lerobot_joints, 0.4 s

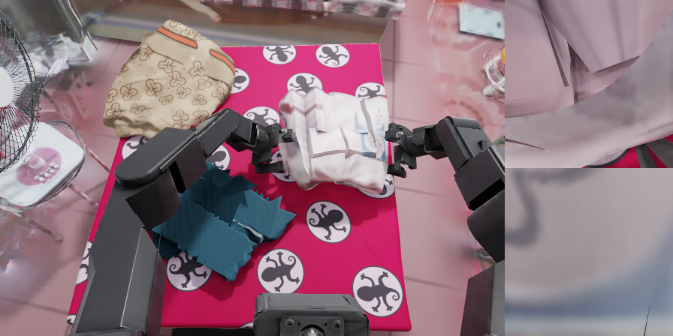R joints -61 33 68 -31 13 64 -38, 553 -293 40, 17 66 -74, 99 -9 14, 94. L joints 63 -8 -82 35 27 -56 1, 541 -24 41, 2 -70 -72, -99 7 -10, 87. Camera 85 44 849, 46 2 -89, 3 -100 -1
{"right_j1.pos": -60.9, "right_j2.pos": 32.6, "right_j3.pos": 68.4, "right_j4.pos": -30.5, "right_j5.pos": 12.7, "right_j6.pos": 63.8, "right_j7.pos": -37.9, "right_grip.pos": 94, "left_j1.pos": 63.3, "left_j2.pos": -7.7, "left_j3.pos": -81.6, "left_j4.pos": 35.0, "left_j5.pos": 27.0, "left_j6.pos": -55.9, "left_j7.pos": 0.7, "left_grip.pos": 87}

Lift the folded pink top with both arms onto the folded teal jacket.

{"right_j1.pos": -62.0, "right_j2.pos": 32.2, "right_j3.pos": 68.2, "right_j4.pos": -31.7, "right_j5.pos": 12.8, "right_j6.pos": 63.9, "right_j7.pos": -38.3, "right_grip.pos": 94, "left_j1.pos": 64.1, "left_j2.pos": -7.6, "left_j3.pos": -80.9, "left_j4.pos": 36.5, "left_j5.pos": 27.5, "left_j6.pos": -55.9, "left_j7.pos": -0.4, "left_grip.pos": 88}
